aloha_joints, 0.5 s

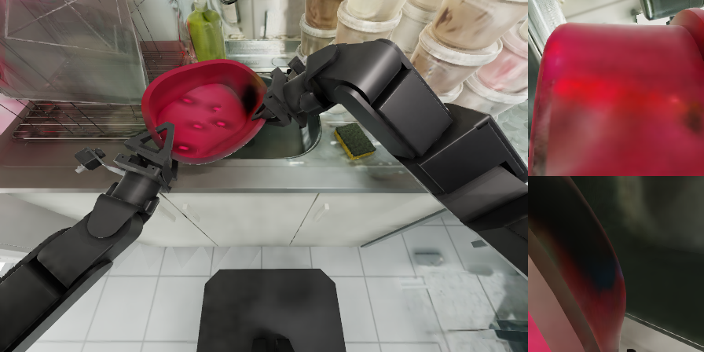R joints -48 18 48 -109 -109 -68 43, 534 37 94, 16 73 -67, -7 -66 -74, 7. L joints -11 -45 -22 130 107 9 22, 466 199 112, 95 -30 7, -15 -26 95, 58. Torso joints 60. Base. Camera 219 25 398, 49 0 -87, -1 -100 0
[-0.190, -0.778, -0.380, 2.262, 1.876, 0.163, 0.381, 0.58, -0.844, 0.314, 0.845, -1.896, -1.907, -1.194, 0.752, 0.07, 0.060, 0.000, 0.000, 0.000]

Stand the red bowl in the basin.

[-0.198, -0.775, -0.348, 2.280, 1.963, 0.221, 0.385, 0.17, -0.899, 0.281, 0.876, -1.831, -1.929, -1.246, 0.800, 0.00, 0.060, 0.000, 0.000, 0.001]
